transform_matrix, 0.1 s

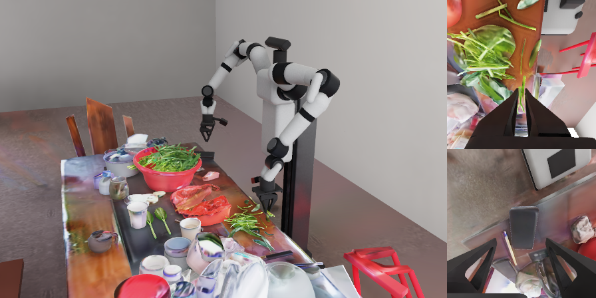R 199 -414 119, 0 -1 -100, 42 91 -1, 89. L 209 391 80, -3 1 -100, -100 -1 3, 12. Camera 845 1713 860, -31 -89 -34, -94 33 0
right matrix: -0.906 0.423 0.003 0.199 0.423 0.906 -0.007 -0.414 -0.005 -0.006 -1.000 0.119; gripper: 0.089
left matrix: 0.011 -0.999 -0.032 0.209 -1.000 -0.011 0.007 0.391 -0.007 0.032 -0.999 0.080; gripper: 0.012

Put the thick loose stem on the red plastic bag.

right matrix: -0.906 0.423 0.003 0.199 0.423 0.906 -0.007 -0.414 -0.006 -0.005 -1.000 0.119; gripper: 0.090
left matrix: 0.001 -1.000 -0.011 0.269 -1.000 -0.001 0.000 0.336 0.000 0.011 -1.000 0.088; gripper: 0.000
